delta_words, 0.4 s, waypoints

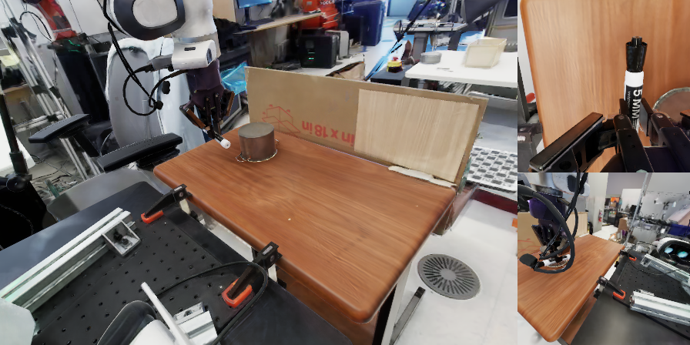R -138 273 626, -2 100 6, 74 -3 68, 15. Camera 356, -6 54 84, 99 11 0

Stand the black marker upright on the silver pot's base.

R right 51 up 61 away 9 tipaway 30 tipleft 30 close 15
